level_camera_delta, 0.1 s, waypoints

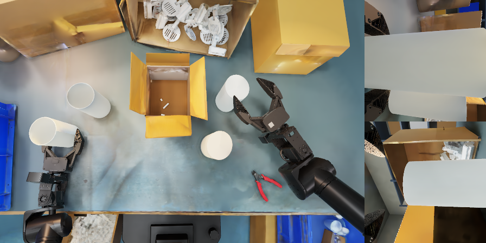R 223 643 222, -61 -5 79, -79 0 -61, 92. L -400 833 109, 4 14 99, 100 0 -4, 80. Camera 871, 4 99 16, 100 -5 0

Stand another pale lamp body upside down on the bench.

R500500500499500500501 L509452497500501501489
